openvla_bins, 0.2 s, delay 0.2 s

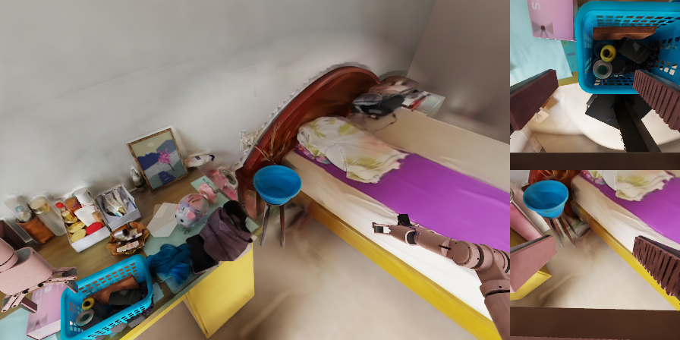R 466 196 866, 0 3 100, 100 -1 0, 81. L -504 329 618, 1 75 66, 85 -35 38, 81. Base. Camera 869, -1 -75 -66

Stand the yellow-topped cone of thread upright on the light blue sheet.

128 128 128 128 128 128 255 128 128 128 128 128 128 255 135 126 125
